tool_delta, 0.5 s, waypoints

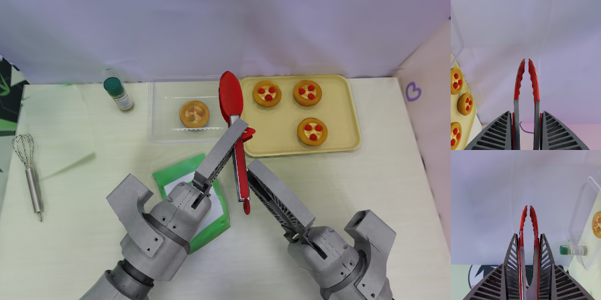R 70 408 91, -66 -1 76, 0 100 1, 53. L 43 410 159, 56 0 83, 0 -100 0, 36. Camera 625, 6 95 30, 100 -6 0

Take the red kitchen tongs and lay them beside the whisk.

R502473449499499500501 L500500500500500500464
